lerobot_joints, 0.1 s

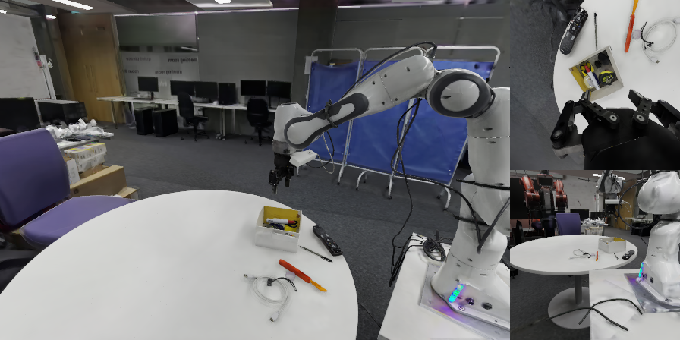R joints 19 18 -9 -106 4 124 8, 618 113 240, -1 0 -100, 1 100 0, 87. Camera 147 882 681, 58 -73 -37, -77 -63 4
{"j1.pos": 18.7, "j2.pos": 18.1, "j3.pos": -9.1, "j4.pos": -105.9, "j5.pos": 3.6, "j6.pos": 124.0, "j7.pos": 8.3, "grip.pos": 100}

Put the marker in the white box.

{"done": true}
